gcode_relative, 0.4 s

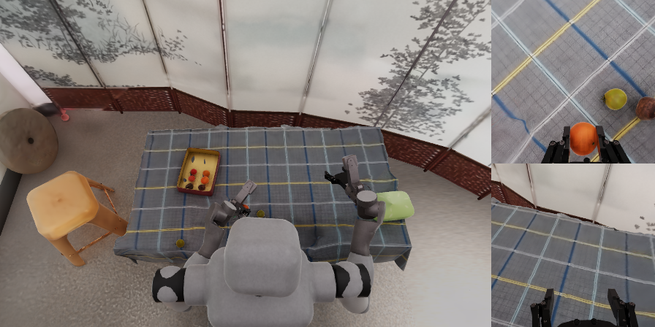R 471 -354 259, 80 17 -57, 23 -97 4, 70. L 379 33 87, 37 -34 -86, -67 -74 0, 32. Camera -103 32 1397, 48 -1 -88, -2 -100 -1

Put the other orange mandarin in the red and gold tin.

T2 G91 G1 X28.3 Y20.2 Z3.2 A-0.1 B0.0 C3.7 S24.6
